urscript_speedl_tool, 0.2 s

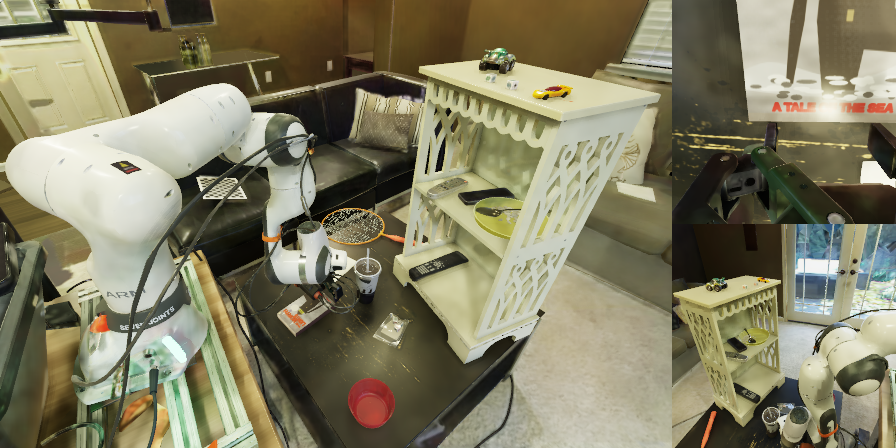R -37 893 808, 15 98 14, -66 0 75, 66. Camera 912, -1 59 81, 100 2 0

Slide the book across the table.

speedl(in_tool([0.065, -0.018, -0.016, 0.03, 0.00, 0.20]), a=5)
rq_move(58)
